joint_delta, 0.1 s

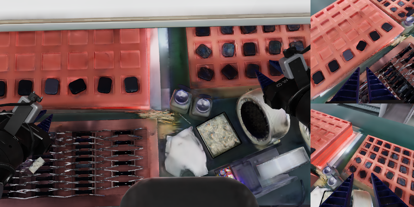R joints 4 -51 -10 -131 -62 57 -97, 402 -250 173, 69 42 -59, 52 -85 1, 40. L joints 22 47 18 -145 58 66 102, 308 257 146, 60 -34 -73, -57 -82 -9, 16. Camera 142 9 1062, 20 0 -98, -2 -100 0

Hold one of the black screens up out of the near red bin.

R503494508495483498475499 L483517476495499516503499
